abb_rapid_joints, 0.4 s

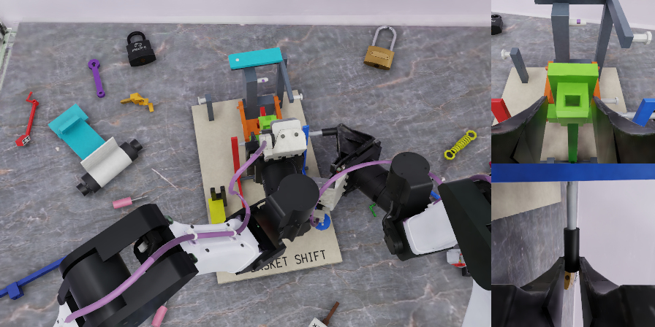R joints 12 117 33 69 -27 -90, 436 -160 72, 74 64 -22, 25 4 97, 14. L joints -56 126 69 52 -66 -5, 407 -23 126, 98 18 -4, 18 -98 0, 42. Camera 5 6 868, 42 1 -91, 0 -100 -1
T_ROB_R: MoveAbsJ [12.2,117.0,32.8,69.4,-27.3,-89.6], vmax, fine, tool0;
T_ROB_R: g_MoveTo 13.7;
T_ROB_L: MoveAbsJ [-56.2,126.0,68.7,52.3,-66.1,-4.9], vmax, fine, tool0;
T_ROB_L: g_MoveTo 42.5;

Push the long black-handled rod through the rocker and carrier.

T_ROB_R: MoveAbsJ [12.8,117.0,32.8,69.7,-27.6,-89.1], vmax, fine, tool0;
T_ROB_R: g_MoveTo 28.1;
T_ROB_L: g_MoveTo 43.0;
